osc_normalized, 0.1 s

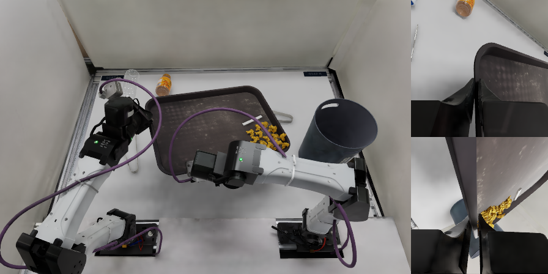R 158 -63 250, 56 1 -83, 82 16 56, 7. L 313 218 276, 89 -4 -45, 24 -81 54, 8. Camera -179 21 945, 52 2 -86, 0 -100 -2

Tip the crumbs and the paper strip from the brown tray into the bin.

[0.044, -0.044, 0.110, 0.026, -0.015, 0.028, 1.00, 0.013, -0.033, 0.140, 0.019, -0.015, 0.026, 1.00]
